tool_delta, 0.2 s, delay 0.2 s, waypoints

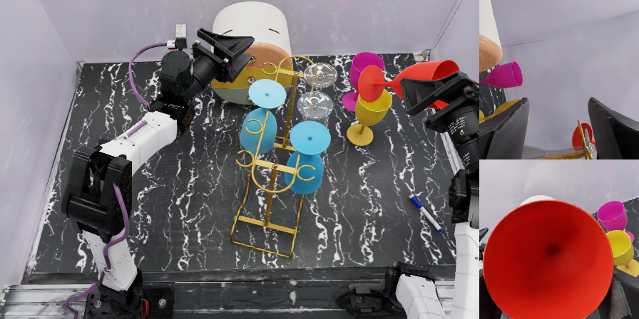R 314 548 465, -11 0 99, 83 55 9, 79. L -5 632 664, 61 -9 79, 9 -98 -18, 61. Camera 951, -3 86 51, 100 3 0

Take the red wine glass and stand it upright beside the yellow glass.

R485529503493494488459 L516438498502506490501
